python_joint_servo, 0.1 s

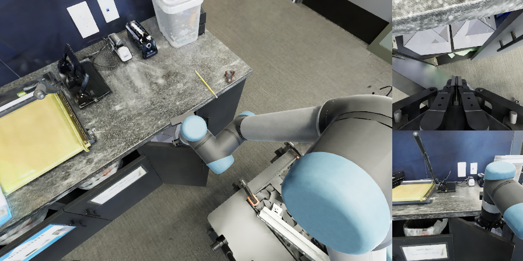R joints -170 -50 108 -164 -96 19, 622 219 333, 30 -5 -95, -17 -99 0, 1. Camera 298 384 1147, 37 -25 -89, -56 -83 0
arm.servo_j([-2.967, -0.881, 1.877, -2.863, -1.674, 0.332])
arm.gripper.move(0.001)

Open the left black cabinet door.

arm.servo_j([-2.943, -0.884, 1.885, -2.865, -1.682, 0.355])
arm.gripper.move(0.000)
